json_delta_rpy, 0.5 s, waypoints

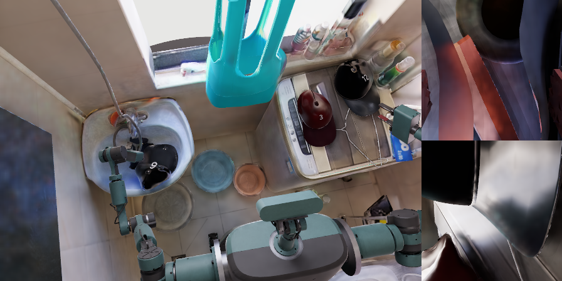R 449 -579 955, 77 30 -56, -50 -26 -82, 60. L 509 514 701, 20 -22 -95, -37 -92 14, 43. Camera 158 193 2127, 24 -4 -97, -17 -99 0

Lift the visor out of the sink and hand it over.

{"right": {"position": {"x": 0.1, "y": -0.1, "z": -0.1}, "grip": 0.70}, "left": {"position": {"x": -4.9, "y": 24.2, "z": 11.7}, "rotation": {"roll": 4.8, "pitch": -0.2, "yaw": 0.1}, "grip": 0.00}}
